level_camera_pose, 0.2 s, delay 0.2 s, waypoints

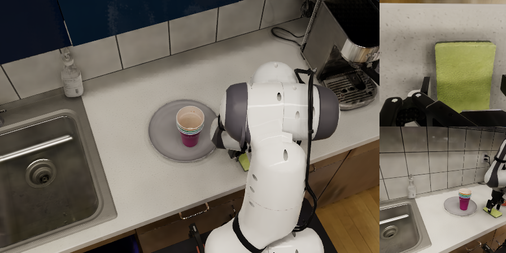R 202 1280 692, 0 100 0, -92 0 -38, 86. Camera 1427, 0 85 53, 100 0 0
R550820423500600500408500462086

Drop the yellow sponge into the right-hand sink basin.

R550823425499600500407499462087
